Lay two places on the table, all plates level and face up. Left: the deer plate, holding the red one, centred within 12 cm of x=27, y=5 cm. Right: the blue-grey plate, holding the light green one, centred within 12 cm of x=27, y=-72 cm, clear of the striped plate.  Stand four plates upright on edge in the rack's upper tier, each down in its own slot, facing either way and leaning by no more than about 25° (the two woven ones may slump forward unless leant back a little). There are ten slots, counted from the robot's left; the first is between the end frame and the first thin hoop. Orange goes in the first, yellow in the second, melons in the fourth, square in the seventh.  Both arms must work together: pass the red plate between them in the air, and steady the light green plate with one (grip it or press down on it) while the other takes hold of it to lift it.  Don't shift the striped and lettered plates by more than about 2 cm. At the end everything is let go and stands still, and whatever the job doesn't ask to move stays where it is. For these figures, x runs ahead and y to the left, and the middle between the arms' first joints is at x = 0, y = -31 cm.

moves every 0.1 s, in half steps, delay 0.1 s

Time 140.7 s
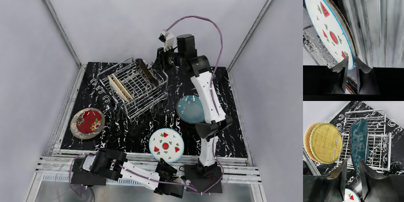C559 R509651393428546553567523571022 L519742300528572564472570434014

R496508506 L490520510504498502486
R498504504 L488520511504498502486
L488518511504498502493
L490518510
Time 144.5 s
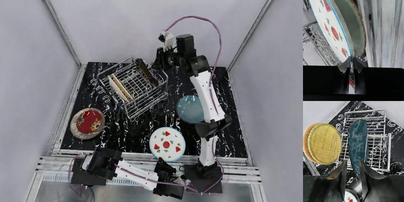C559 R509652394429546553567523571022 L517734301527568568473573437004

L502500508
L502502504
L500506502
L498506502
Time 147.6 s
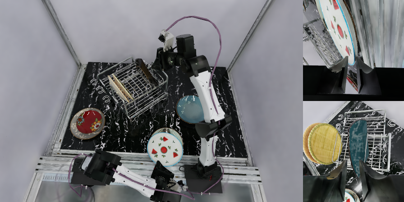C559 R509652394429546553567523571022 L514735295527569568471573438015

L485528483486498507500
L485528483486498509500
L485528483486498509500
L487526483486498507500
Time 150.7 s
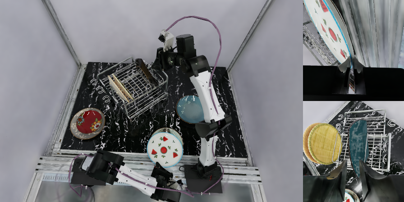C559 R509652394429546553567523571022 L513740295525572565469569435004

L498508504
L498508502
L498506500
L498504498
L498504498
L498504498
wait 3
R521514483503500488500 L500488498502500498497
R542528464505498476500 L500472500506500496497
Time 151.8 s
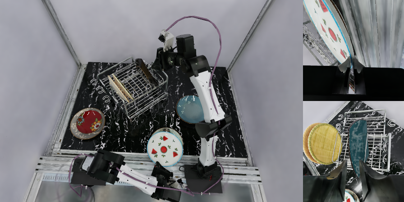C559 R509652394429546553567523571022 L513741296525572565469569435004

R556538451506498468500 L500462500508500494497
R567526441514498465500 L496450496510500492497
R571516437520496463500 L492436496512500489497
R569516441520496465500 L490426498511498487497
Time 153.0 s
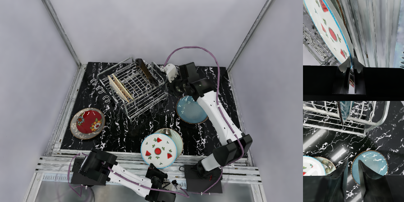C559 R532680374458573554566484574018 L504737293521575563470566431004

R543556478522494463500 L456420498505494476497
R545558474522496463500 L446418495501490476497
R547554474522496463500 L436416493499488476497
R545550476522496465500 L430414495499488474497
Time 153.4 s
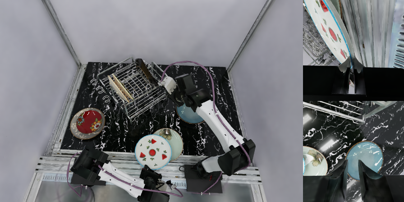C559 R538692369471578556559469575018 L497734290521578559474563427004

R549548476522496465500 L422408500497484474497
R551550476522496463500 L420402504497482472497
R553550473520496463500 L418402508495480472497
R553550471520496463500 L431396519497478470497
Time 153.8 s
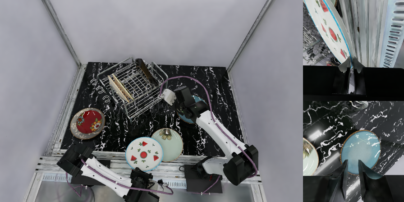C559 R544702363484579559549455574018 L486728286520582553483556419004

R555550471520496461500 L441394531497476470497
R555550471520496463500 L456394538499474470497
R555552471518496461500 L480390551500474468497
R555554473518498461500 L505384558502474464497
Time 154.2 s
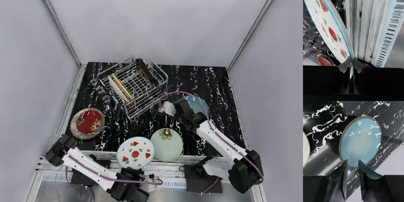C559 R551712357496578562537444574018 L477719286521585548497549413004

R553554473518498461500 L525378565504474460497
R551554476518498463500 L539376568508478458497
R551552478520498465500 L545378570510480457497
R551550480520498465500 L552378574514482457497
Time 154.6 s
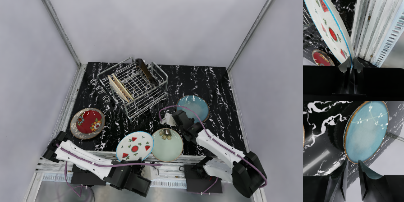C559 R558722351509576565524436573018 L480710291523586545514543411004

R539534486519498473500 L541392564516488463497
R524512497517500483500 L543392564518490465497
R512494505516502491500 L547392566522490465497
R506488508512502495500 L556384573522486463497
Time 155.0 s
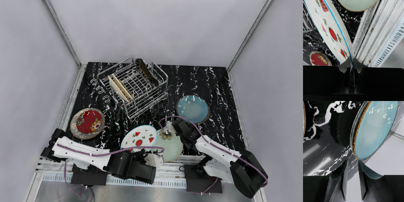C559 R563729348516572568514430570018 L486701297528585545526538412004

R508494502508502496500 L549396568522488465497
R510498498506502496500 L549392568524488465497
R510498498506502496500 L549388570526486463497
R508500496 L558374575528484457497
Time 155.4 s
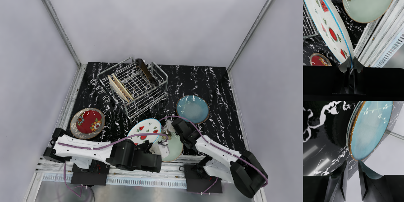C559 R563728349517569570514428568018 L493694302531583547535536413004

R506500496 L547382568528486459497
L543376570530482457497
L543370572530480455497
L548358580530476451497
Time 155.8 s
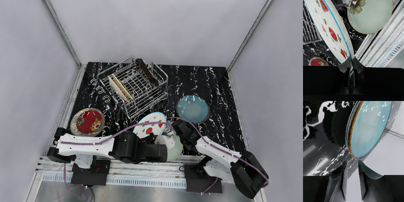C559 R563727348518568571513426567018 L501686307536580548542532415004

L531374573530478457497
L515390561532482464497
L511384560532480460497
L519364567532476454497
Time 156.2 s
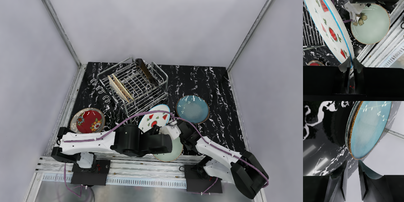C559 R563727348518568571513426566018 L506679312540576552550529419004

L517368565530478455497
L515360571532474452497
L503356572532470450497
L501368562530472455497
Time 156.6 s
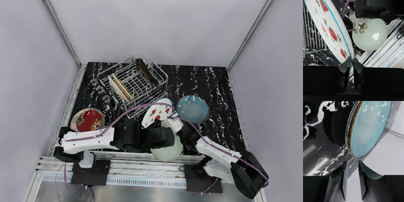C559 R563727348518568571513426566018 L510672316544571555557526422004

L497354568530468449497
L489360567528468449497
L483346573527462441497
L479362563528464449497
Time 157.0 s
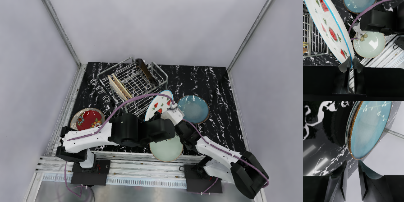C559 R563727348518568571513426566018 L512664321547565559564522426004

L475352567527460443497
L475362559526464447497
L463356570525458443497
L461372562526462449497
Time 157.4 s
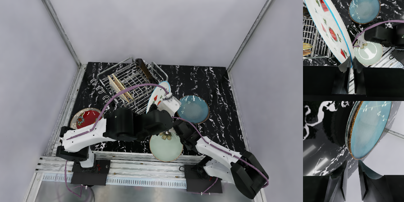C559 R563727348518568571513426566018 L513656326549558565572515432004

L453360568525456443497
L457372558524462447497
L449360572523456439497
L451372562523460445497
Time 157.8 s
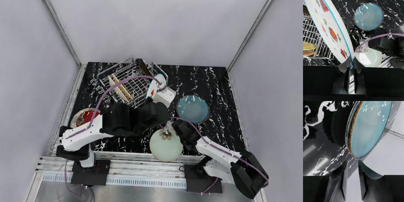C559 R563727348518568571513426566018 L511652331546554570580510440004

L443364575525454439497
L451368558525460443497
L454372546526466447497
L449374562525460443497
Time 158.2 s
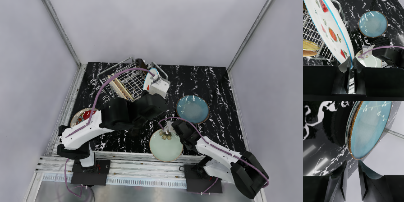C559 R563727348518568571513426566018 L508650338541551575586504450004

L446376583525452437497
L446378577525454441497
L449384562526460447497
L455394560526460451497
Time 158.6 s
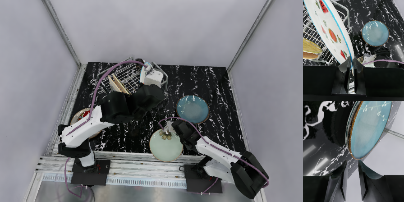C559 R563727348518568571513426566018 L506648347535548580592496462004

L462404576526456449497
L462412590526452449497
L466420592526452453497
L476424579526456457497
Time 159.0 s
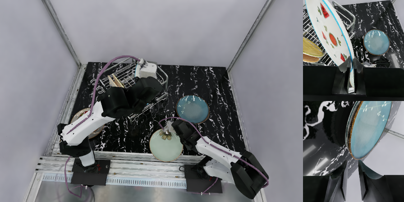C559 R563727348518568571513426566018 L504647356529545585596488474004

L483422563526462459497
L482420553528466461497
L476412545528468463497
L472404539530470465497
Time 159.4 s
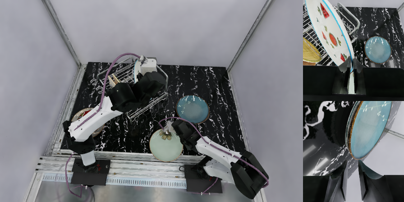C559 R563727348518568571513426566018 L505652364522545586597484484004

L470402537530470467497
L470402535530472467497
L470396535532472464497
L468390534532472464497
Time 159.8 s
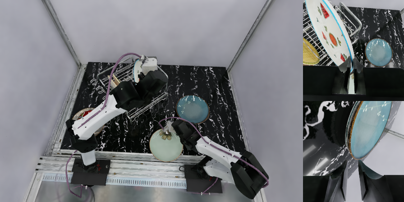C559 R563727348518568571513426566018 L506654367518546587598484488004

L467388530534474464497
L469390523533476468497
L467388518533478468497
L467390516533478470497
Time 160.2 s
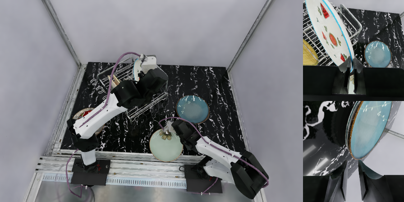C559 R563728348518568571513426566018 L506654369517546587598482490004

L467388516533478470497
L465388516533478470497
L467392516531478471497
L469406512527482475497
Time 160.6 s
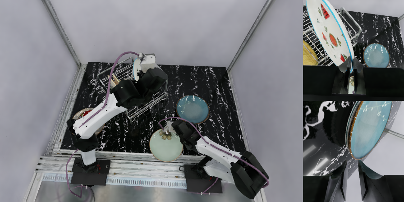C559 R563728348518568571513426566018 L505651370517542589597479492004

L472426507521486481497
L476446505515488485497
L484466503512492491497
L494486502506496496497
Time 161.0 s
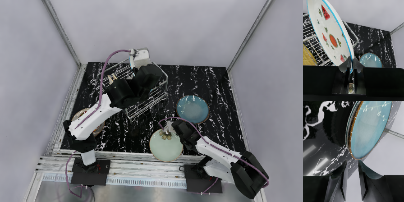C559 R563728348518568571513426566018 L502641371514532594595471496004

L504504502
L512520499496504506497
L514526499494504508497
L514526499494504508497
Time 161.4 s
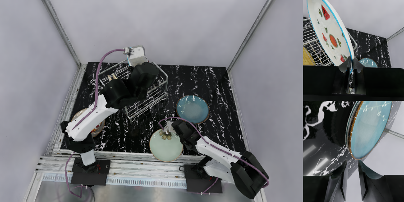C559 R563728348518568571513426566018 L500637372512528595594467498004

L512526499494504508497
L510526502494504508497
L510524502494504506497
L510518500496504504497
L508512500496504504497
L508510500
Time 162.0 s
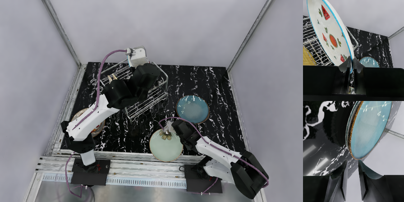C559 R563728348518568571513426567018 L501639372512529595595469497004

L504504500
hold
L498492500
L496486498
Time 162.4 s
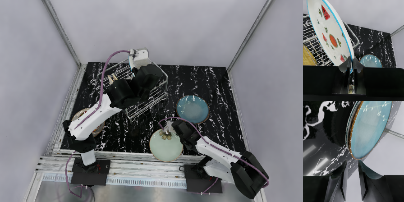C559 R563728348518568571513426567018 L502642372513532594596471497004

L494484498
L496488498
L496492500
L496494500
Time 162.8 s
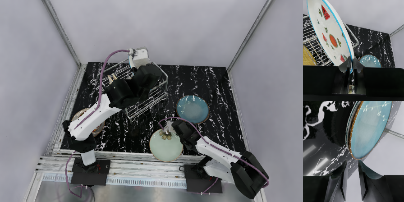C559 R563728348518568571513426567018 L502641372513531594595470496004

L496496500
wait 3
R507512512 L488500509
R511524523 L479502517
R514530531 L473504523498498498497
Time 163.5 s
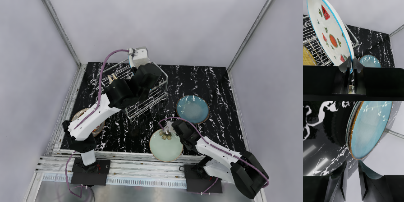C559 R564728348518568571513427567018 L502641372513531594596471496004

R510526536 L465500528
R498510532504494502500 L461492526500500494497
R491498526506494504500 L463490524500502492497
R493494520506494502500 L469488519500504492497
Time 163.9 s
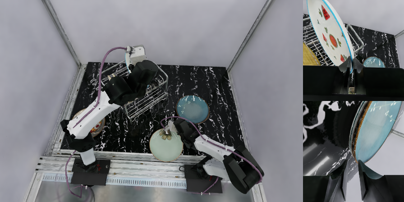C559 R566733351519569569513428568018 L497644377510533594596473500004

R497496514 L475486517500504492497
R499498512 L483488513502504492497
R500498510 L490490506502504492497
R500498508 L492490504502504492497
